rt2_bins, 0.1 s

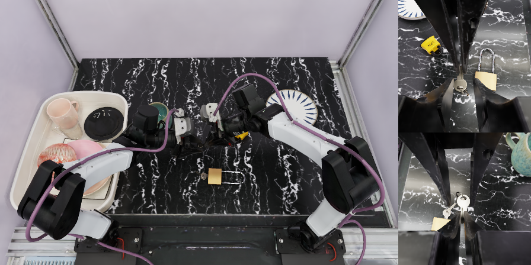R 265 4 162, -10 87 -49, 99 12 1, 4. L 259 30 160, 13 -95 -29, -99 -12 -5, 30. Camera -176 11 962, 51 2 -86, 1 -100 -2

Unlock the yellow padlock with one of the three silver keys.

0 128 128 128 128 128 128 255 128 128 128 128 127 128 167
